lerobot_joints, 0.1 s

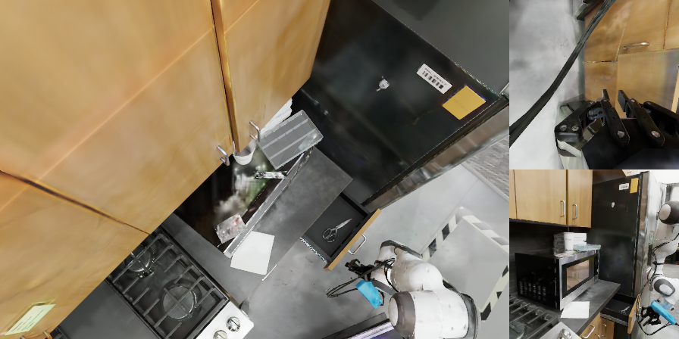R joints -25 25 -1 -153 109 147 -72, 336 -92 -108, 40 37 -84, 77 36 53, 24. Camera 437 300 1589, 26 -10 -96, -37 -93 0
{"j1.pos": -24.8, "j2.pos": 24.8, "j3.pos": -1.0, "j4.pos": -152.5, "j5.pos": 109.4, "j6.pos": 147.1, "j7.pos": -72.1, "grip.pos": 27}

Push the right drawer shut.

{"j1.pos": -25.4, "j2.pos": 30.8, "j3.pos": -1.5, "j4.pos": -149.3, "j5.pos": 117.1, "j6.pos": 142.1, "j7.pos": -80.8, "grip.pos": 26}
